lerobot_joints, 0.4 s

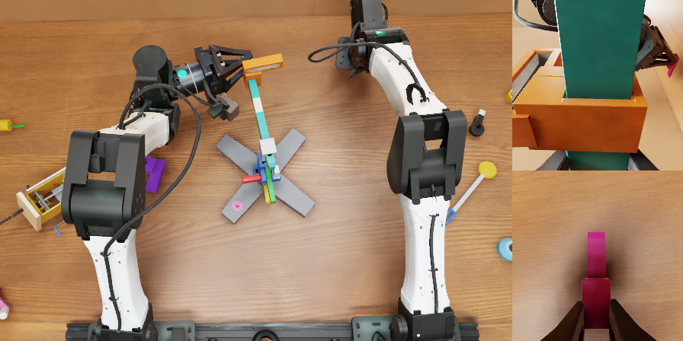R joints 5 147 126 -41 7 13, 610 -211 44, 50 -7 -87, -13 -99 0, 17. L joints -6 127 74 53 64 94, 505 44 194, 35 -94 1, 5 1 -100, 30. Camera 21 36 913, 34 -1 -94, -2 -100 0
{"right_j1.pos": 5.5, "right_j2.pos": 147.3, "right_j3.pos": 125.9, "right_j4.pos": -41.1, "right_j5.pos": 6.7, "right_j6.pos": 13.3, "right_grip.pos": 18, "left_j1.pos": -5.9, "left_j2.pos": 127.0, "left_j3.pos": 74.0, "left_j4.pos": 52.7, "left_j5.pos": 63.6, "left_j6.pos": 93.5, "left_grip.pos": 31}

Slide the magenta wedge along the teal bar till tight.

{"right_j1.pos": 5.5, "right_j2.pos": 147.3, "right_j3.pos": 125.9, "right_j4.pos": -41.1, "right_j5.pos": 6.7, "right_j6.pos": 13.3, "right_grip.pos": 0, "left_j1.pos": -7.3, "left_j2.pos": 127.4, "left_j3.pos": 73.3, "left_j4.pos": 51.7, "left_j5.pos": 70.9, "left_j6.pos": 94.1, "left_grip.pos": 0}
